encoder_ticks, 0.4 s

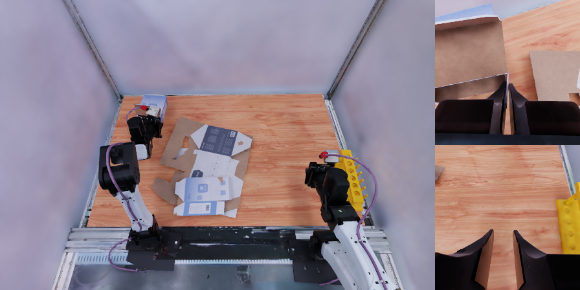R joints 6 36 19 -5 5 2, 273 -292 129, 92 1 -39, 1 -100 1, 30. L joints 13 110 52 41 25 14, 505 356 86, 94 -22 -27, -25 -96 -10, 3. Camera -146 34 953, 53 5 -85, 6 -100 -2
2120,2459,2264,1990,2107,2072,30,2197,3299,2641,2513,2334,2206,3

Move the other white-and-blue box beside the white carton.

2120,2459,2264,1990,2107,2072,30,2196,3299,2637,2526,2335,2204,0
